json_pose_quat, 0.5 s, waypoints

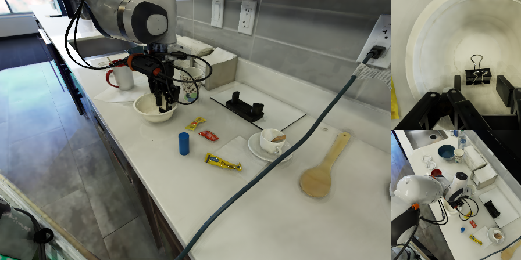R 517 -7 26, -10 1 -99, 20 98 -1, 45. Camera 80 -399 393, 66 40 -64, 51 -86 0
{"arm": {"position": [0.517, -0.007, 0.026], "rotation": [0.052, -0.101, -0.993, -0.002], "gripper": 0.045}}

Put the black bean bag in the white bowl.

{"arm": {"position": [0.525, 0.000, 0.090], "rotation": [0.051, -0.114, -0.992, -0.003]}}
